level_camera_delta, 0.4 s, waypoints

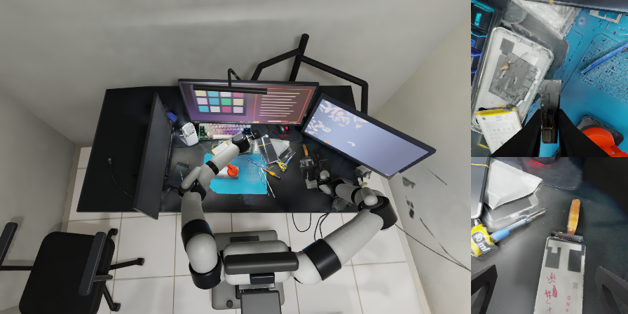R 357 1149 427, -20 71 68, 96 -1 29, 89. L 20 1163 519, 14 99 10, 45 3 -89, 15. Camera 1248, -1 93 38, 100 1 0

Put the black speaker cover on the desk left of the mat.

R501501499500499501501 L500487497500500500494
